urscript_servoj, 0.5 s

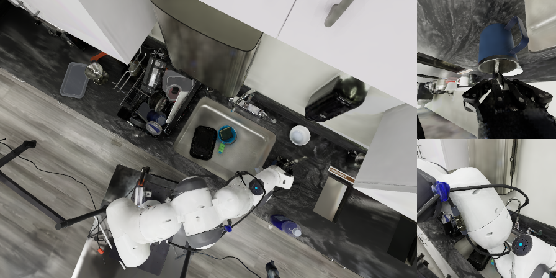R joints -48 48 -13 -104 -32 205 28, 485 -624 259, 51 -56 -65, 74 68 0, 14. Camera 304 -224 1346, 16 5 -99, 31 -95 0
servoj([-0.8385, 0.8412, -0.2252, -1.8124, -0.5518, 3.5836, 0.4969])
rq_move(215)

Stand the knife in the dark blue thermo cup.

servoj([-0.8403, 0.8120, -0.2245, -1.8486, -0.5608, 3.5828, 0.4986])
rq_move(158)
